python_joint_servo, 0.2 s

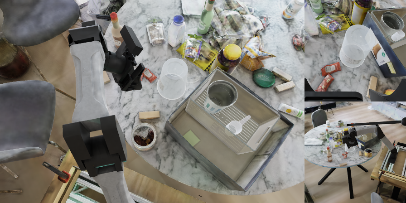R joints 34 130 123 -84 46 73, 404 164 130, 40 -60 -69, -68 -70 21, 61. Camera 143 -5 749, 32 14 -94, 39 -92 0
arm.servo_j([0.600, 2.264, 2.149, -1.459, 0.801, 1.280])
arm.gripper.move(0.061)

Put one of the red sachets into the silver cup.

arm.servo_j([0.675, 2.337, 2.194, -1.441, 0.907, 1.433])
